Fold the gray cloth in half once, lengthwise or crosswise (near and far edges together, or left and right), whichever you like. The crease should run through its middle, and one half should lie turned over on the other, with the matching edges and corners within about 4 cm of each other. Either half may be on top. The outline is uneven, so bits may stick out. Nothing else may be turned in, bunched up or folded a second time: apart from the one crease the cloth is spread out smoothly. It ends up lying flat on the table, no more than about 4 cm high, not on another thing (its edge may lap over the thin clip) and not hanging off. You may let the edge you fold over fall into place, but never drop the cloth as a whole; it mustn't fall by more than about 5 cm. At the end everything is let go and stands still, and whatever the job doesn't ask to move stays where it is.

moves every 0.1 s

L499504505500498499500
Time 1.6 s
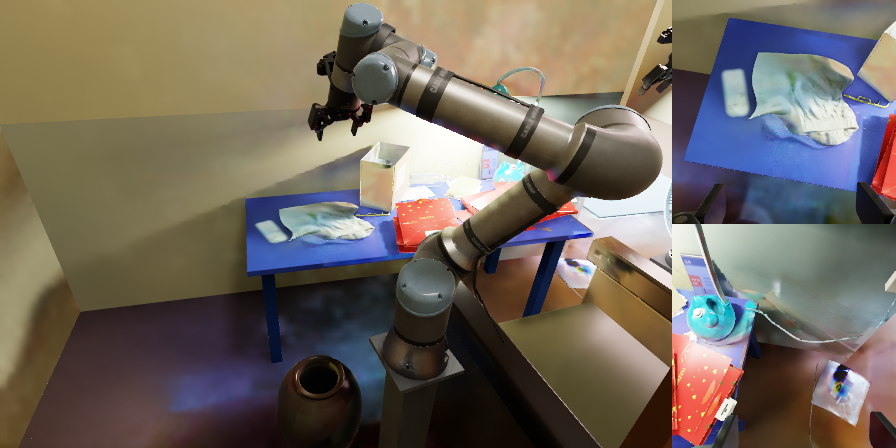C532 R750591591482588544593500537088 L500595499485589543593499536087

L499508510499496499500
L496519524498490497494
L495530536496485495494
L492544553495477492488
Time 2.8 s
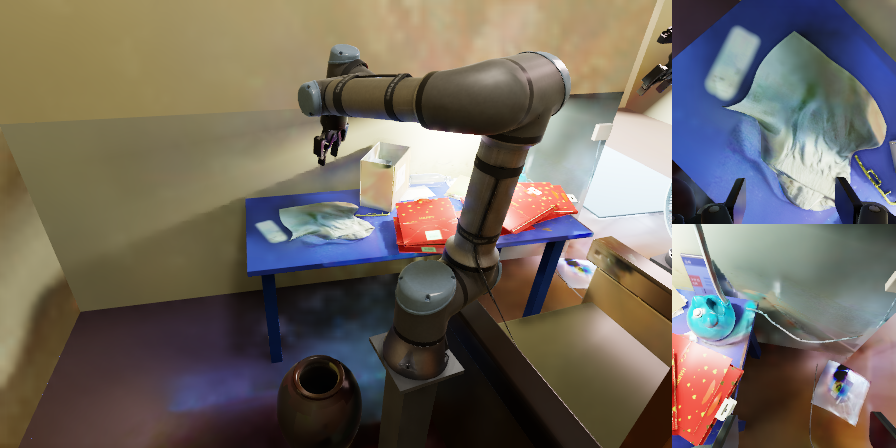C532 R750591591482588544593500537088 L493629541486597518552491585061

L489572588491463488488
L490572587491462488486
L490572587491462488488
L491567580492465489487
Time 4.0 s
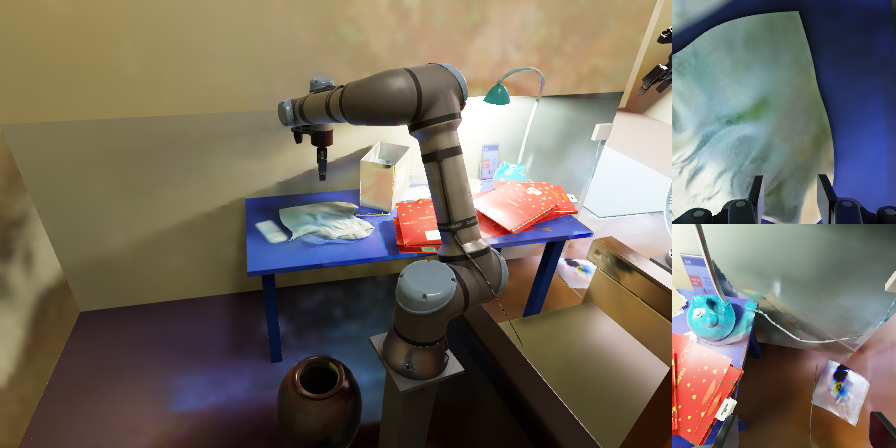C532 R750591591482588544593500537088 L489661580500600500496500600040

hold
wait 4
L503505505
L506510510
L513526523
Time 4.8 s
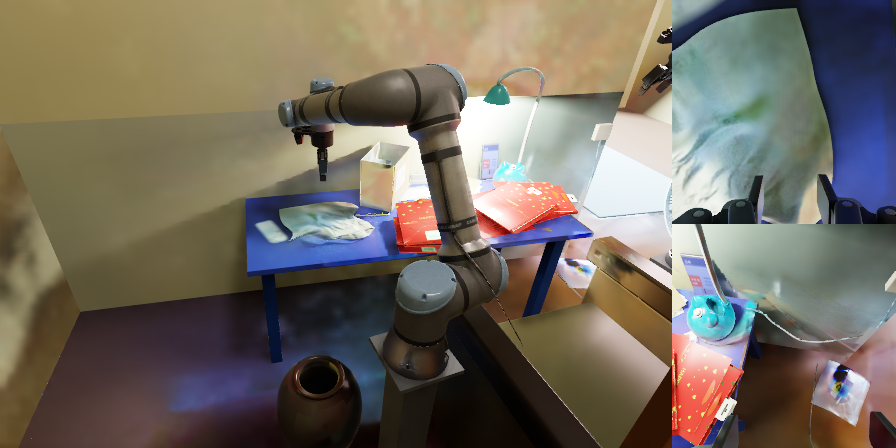C532 R750591591482588544593500537088 L489663581500600500496500600040

L519540535
L522559540500499500500
L523574542
L519574532
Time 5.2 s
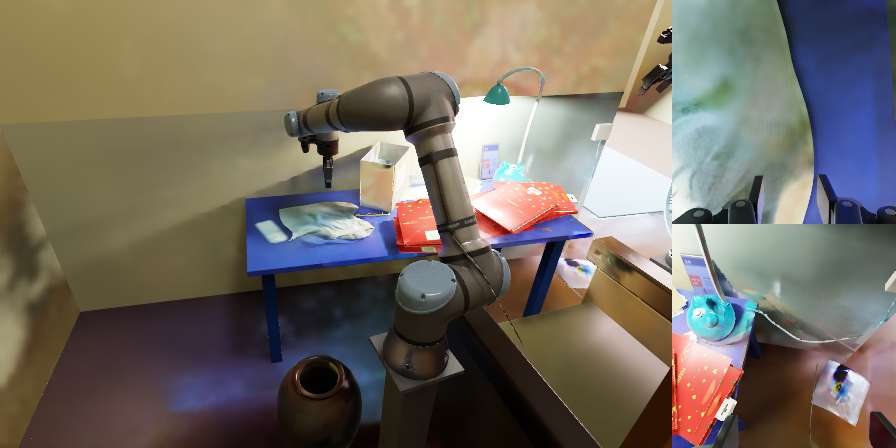C532 R750591591482588544593500537088 L494675590500600499495501600040

L513570523
L508553513
L504539507
L502527502
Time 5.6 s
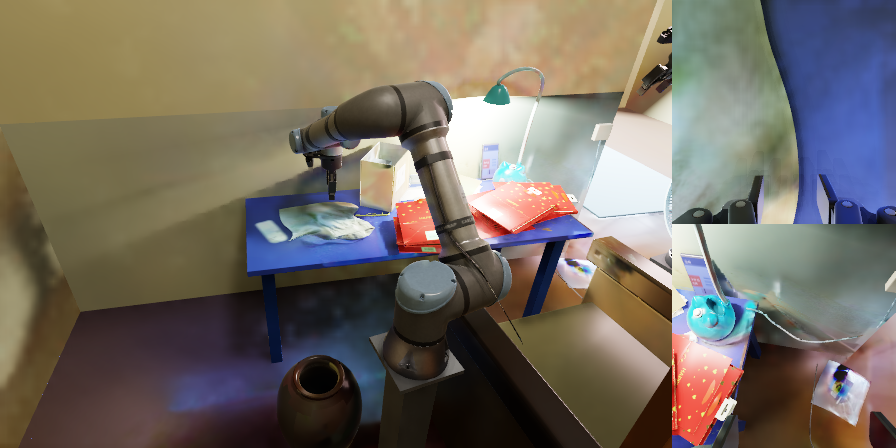C532 R750591591482588544593500537088 L496689595500600500495500600040

L501519501
L501512500
L501507500
L501504499
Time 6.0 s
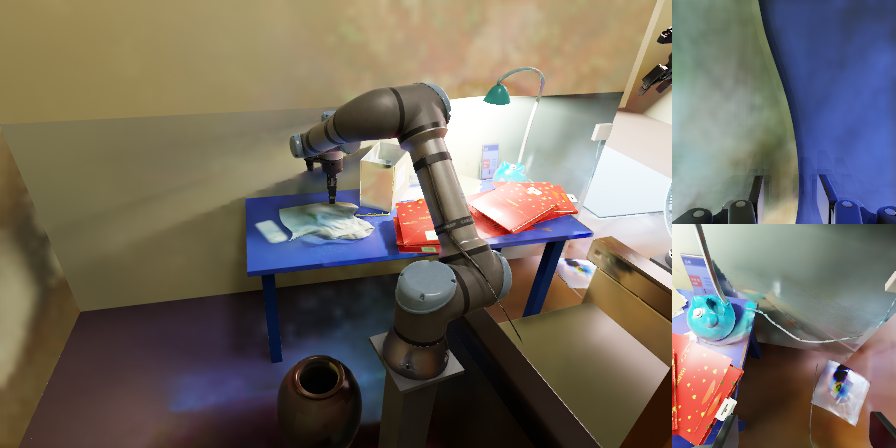C532 R750591591482588544593500537088 L497692595500600500495500600040

L500503499
hold
hold
hold
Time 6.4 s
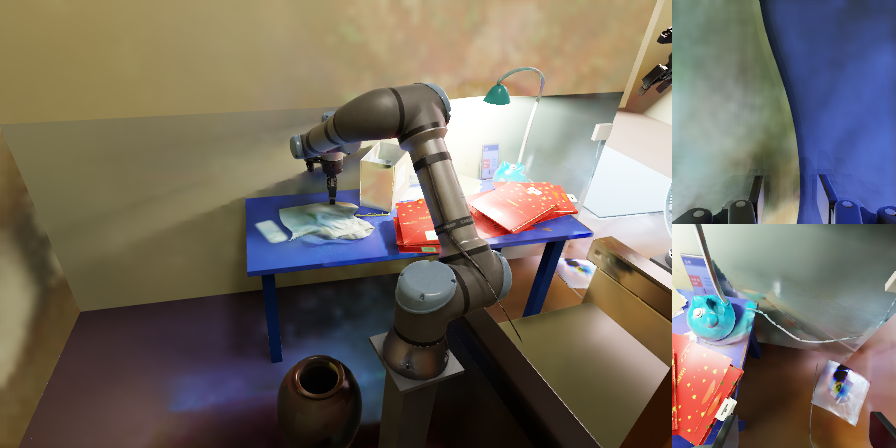C532 R750591591482588544593500537088 L497693595500600500495500600040

L500501500500500500460
L500501500500500500460
L500501500500500500460
hold
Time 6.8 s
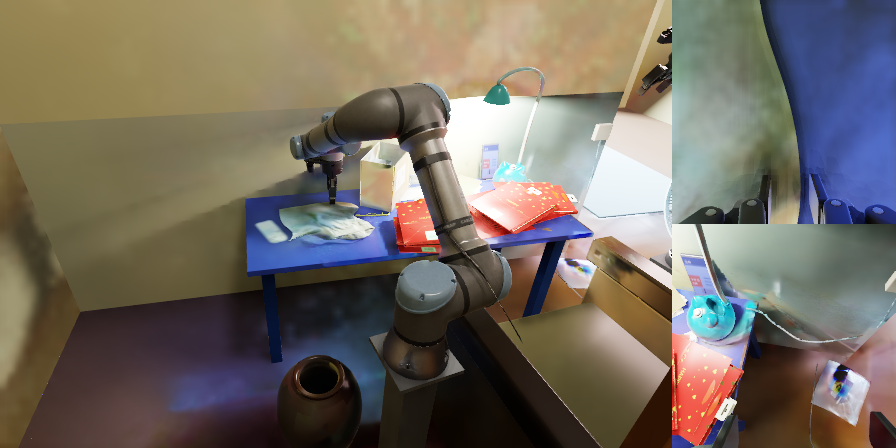C532 R750591591482588544593500537088 L497693595500600500495500600022

L500500500500500500470
L500500500500500500485
L500500500500500500490
L500500500500500500490
L500500500500500500490
hold
L500496500
L500491500
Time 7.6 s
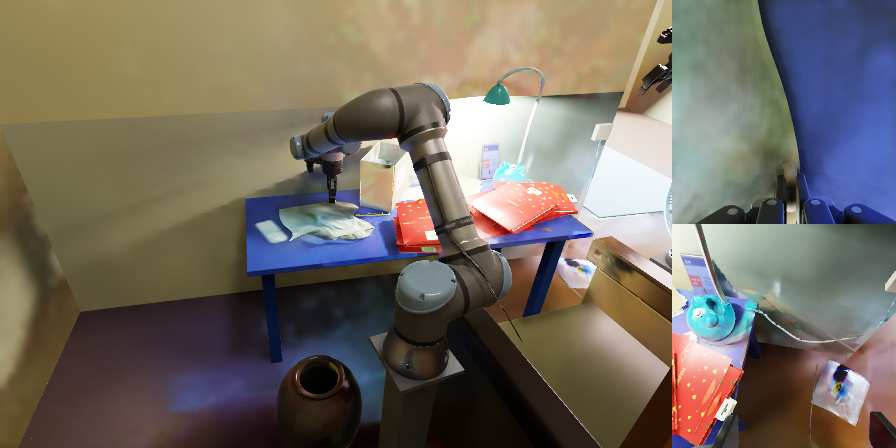C532 R750591591482588544593500537088 L497693595500600499495501600009

L500478496
L500465494
L500449484
L500438475
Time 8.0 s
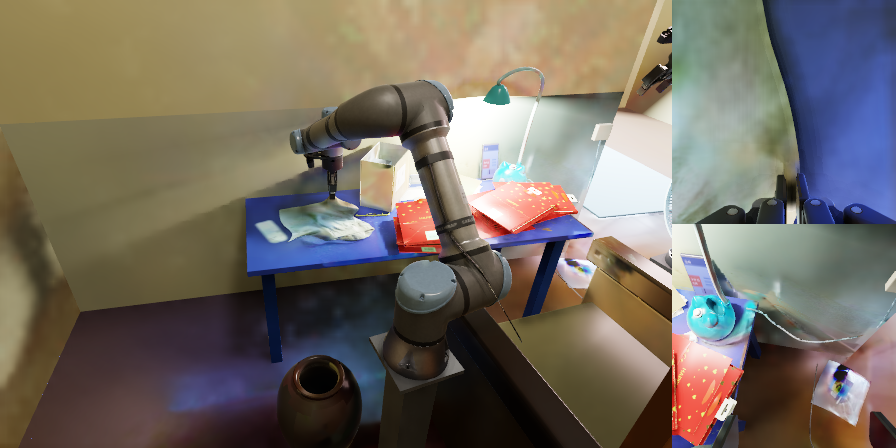C532 R750591591482588544593500537088 L497687593500600499495501600009

L501434461
L502433449
L503440438
L504447429
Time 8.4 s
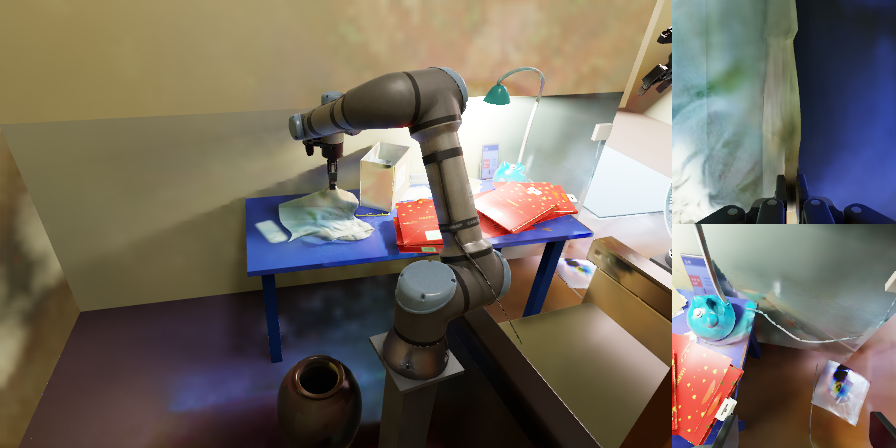C532 R750591591482588544593500537088 L497672582500600499495501600009

L505461421
L505472416
L505489413
L505502412
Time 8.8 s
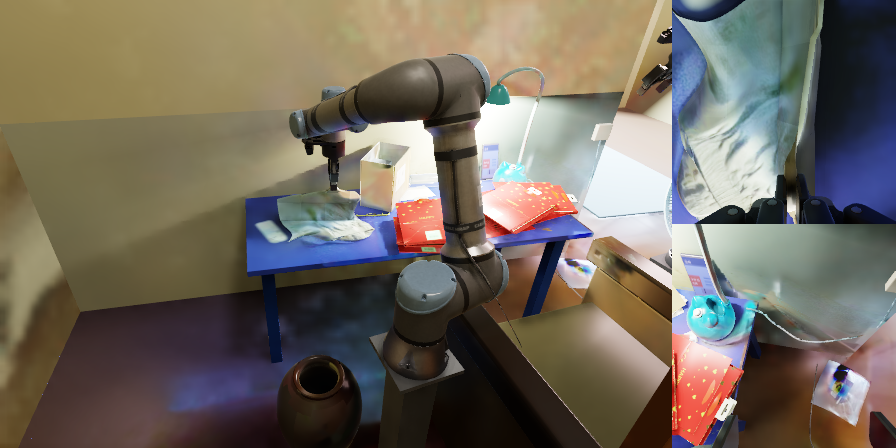C532 R750591591482588544593500537088 L498665562500600499495501600009

L505520416
L505533420
L505548430
L504558438
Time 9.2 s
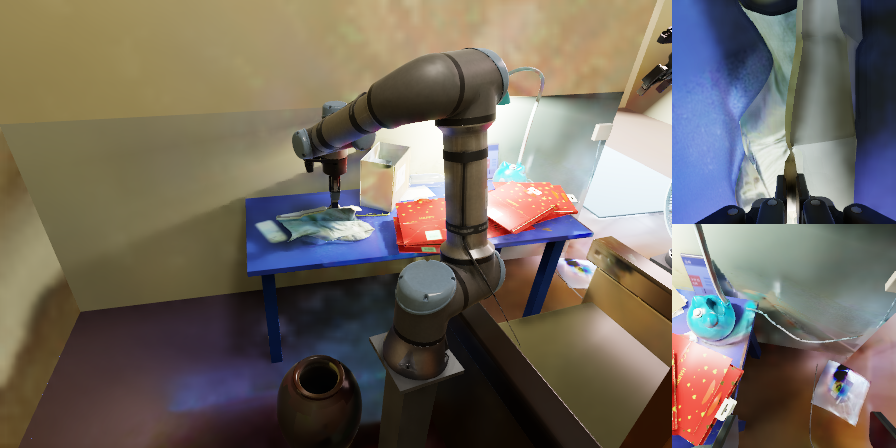C532 R750591591482588544593500537088 L500672543500600499495501600009

L503559453
L502558465
L501547478
L501538486
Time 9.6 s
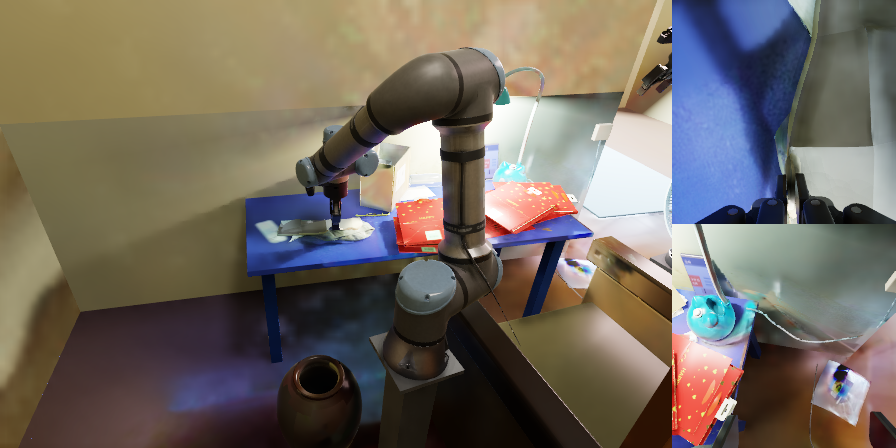C532 R750591591482588544593500537088 L500685533500600500495500600009

L500525492
L500515496
L500507498
L500503499
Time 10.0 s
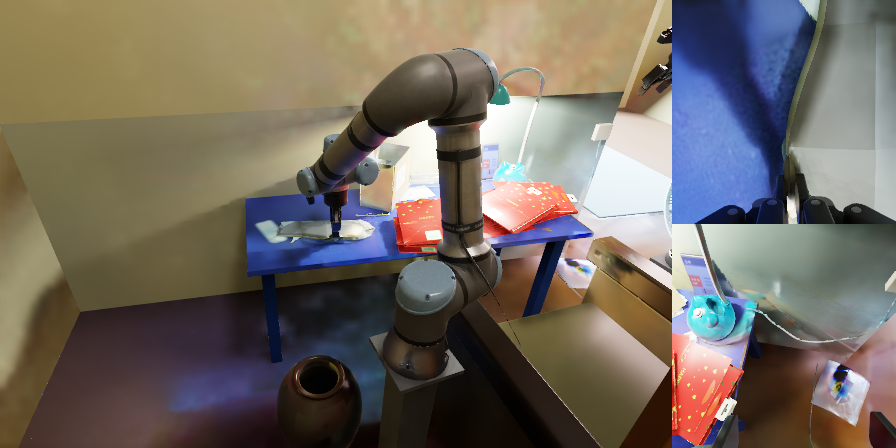C532 R750591591482588544593500537088 L500690532500600500495500600009

hold
hold
hold
hold
hold
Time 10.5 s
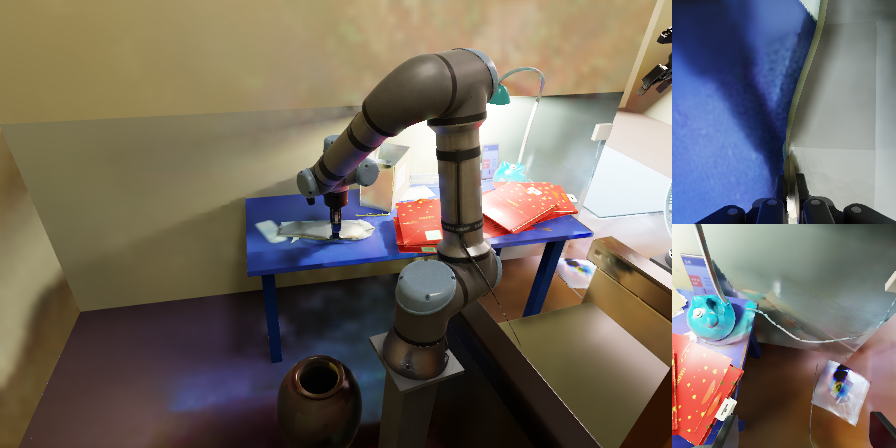C532 R750591591482588544593500537088 L500691532500600500495500600009

hold
hold
L499498501
hold
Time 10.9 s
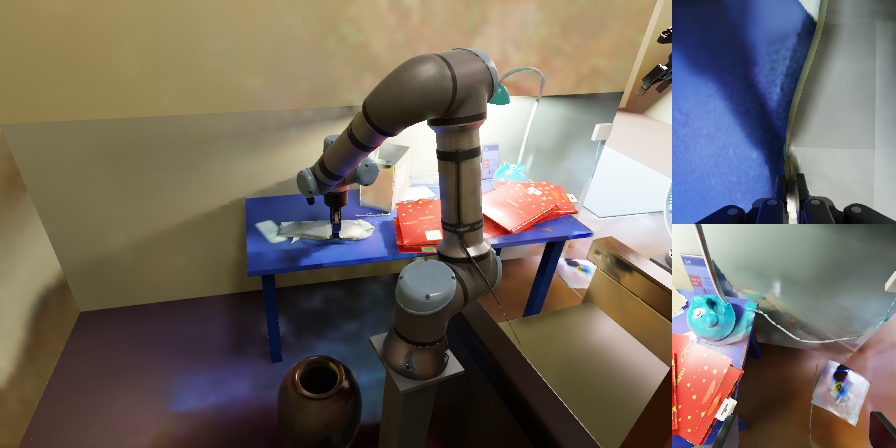C532 R750591591482588544593500537088 L500690532500600499495501600009

hold
hold
L500500500500500500531
L500499500500500500531
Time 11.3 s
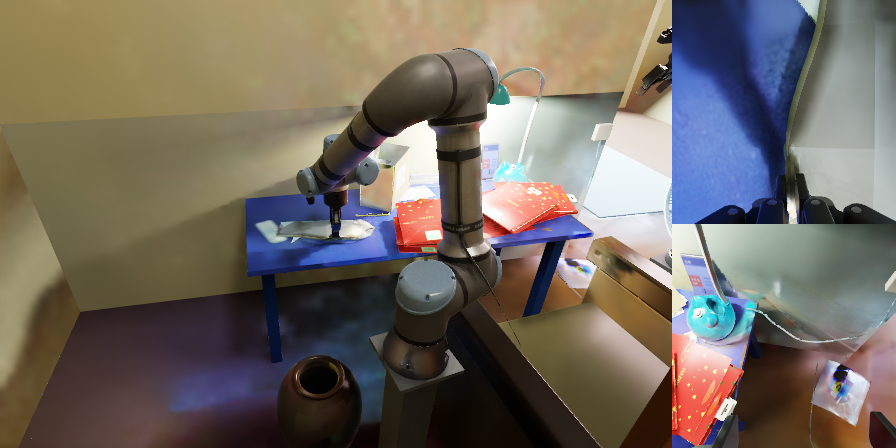C532 R750591591482588544593500537088 L500690532500600500495500600009

L500499500500500500540
L500498500500500500540
L500493500500500500540
L500487500500500500540
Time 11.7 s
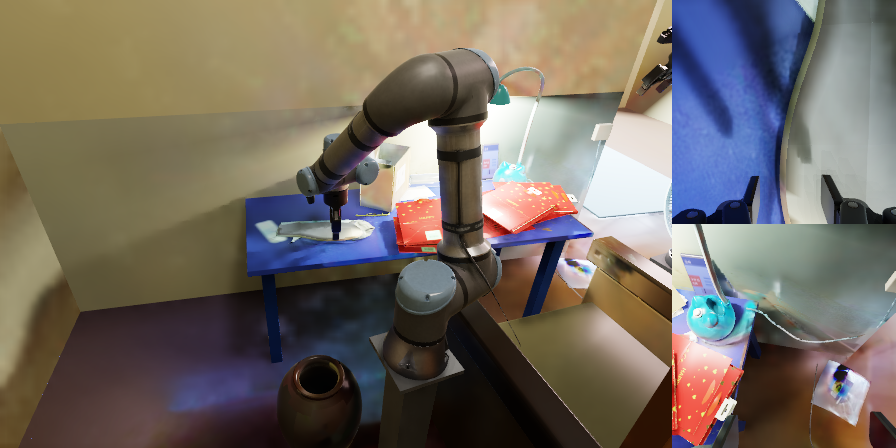C532 R750591591482588544593500537088 L500689532500600500495500600047

L500471500500500500538
L499456500500500500534
L498435499500500500534
L496418499500500500522
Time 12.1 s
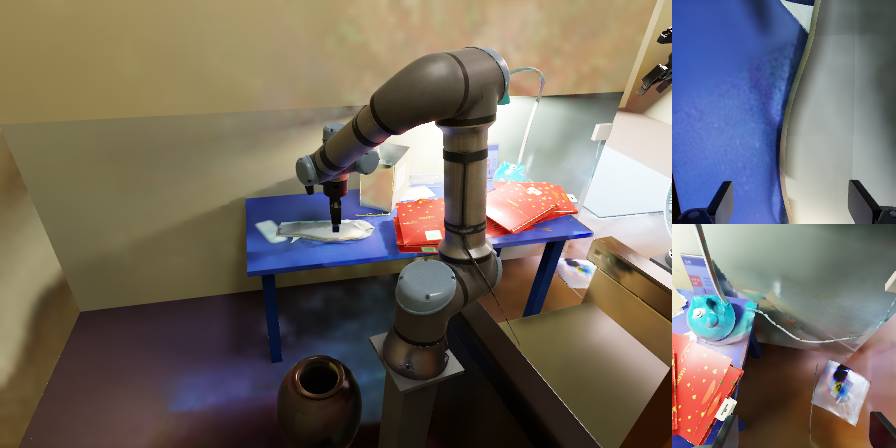C532 R750591591482588544593500537088 L500680532500600500495500600081

L494406499500500500508
L493398499
L492403498
L492410498
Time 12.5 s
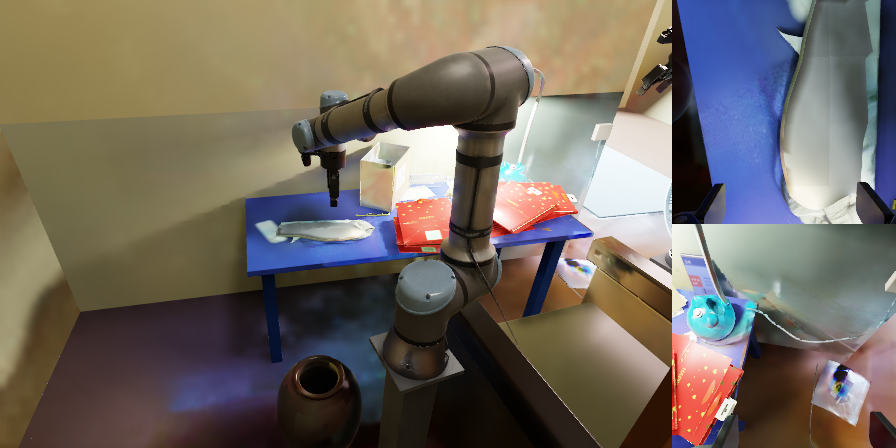C532 R750591591482588544593500537088 L498657532500600500495500600087

L494430498
L495446498
L497466499
L498480499
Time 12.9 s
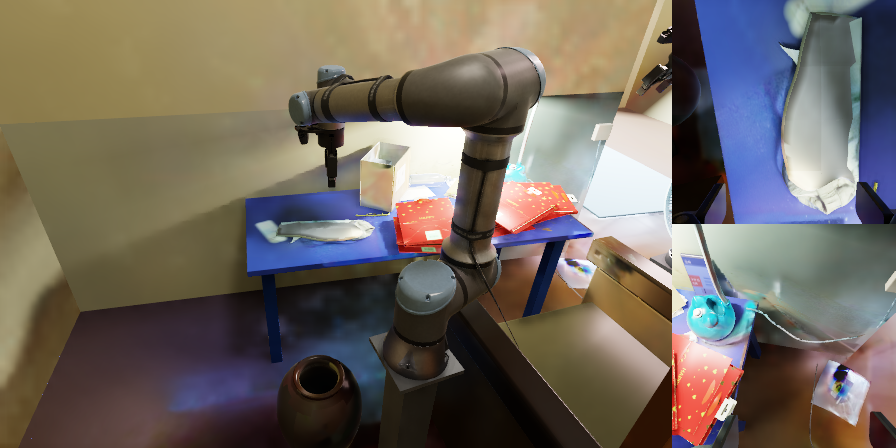C532 R750591591482588544593500537088 L497642532500600500495500600087

L499490500
L500495500
L500498500
hold
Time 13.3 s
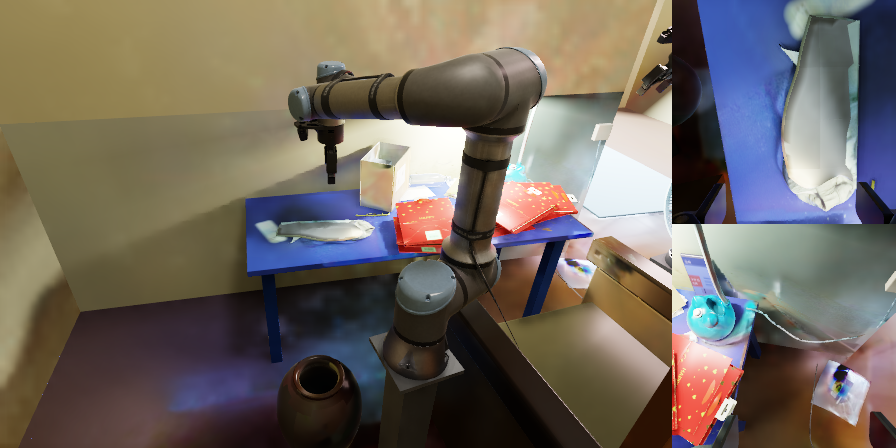C532 R750591591482588544593500537088 L496640532500600500495500600087

hold
hold
hold
hold
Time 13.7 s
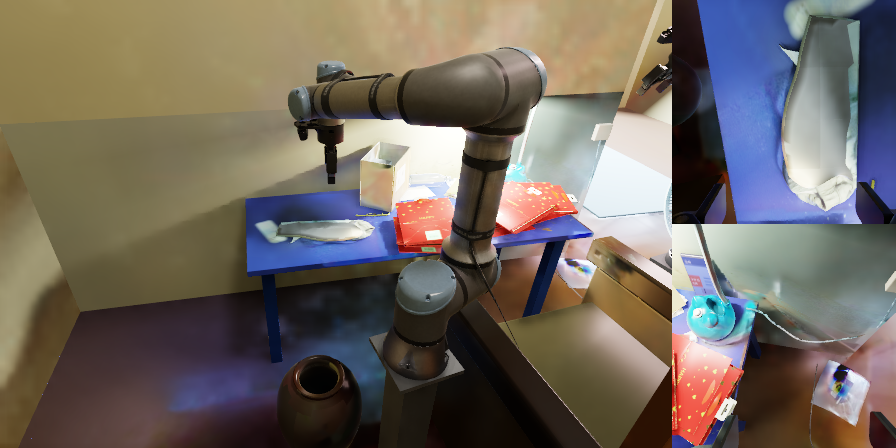C532 R750591591482588544593500537088 L496640532500600500495500600087

hold
hold
hold
hold
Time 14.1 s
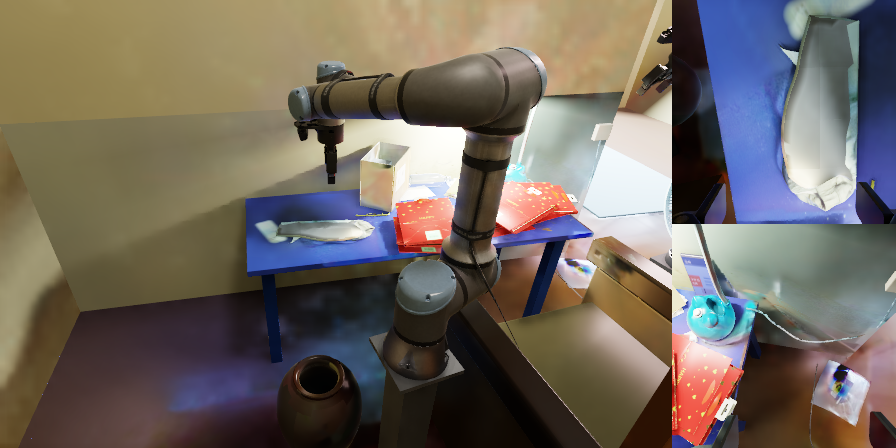C532 R750591591482588544593500537088 L496640532500600500495500600087

hold
hold
hold
hold
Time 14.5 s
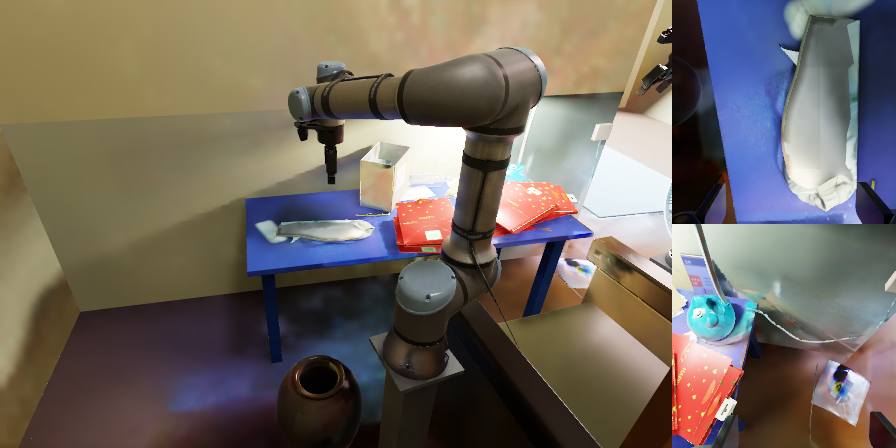C532 R750591591482588544593500537088 L496640532500600500495500600087

done
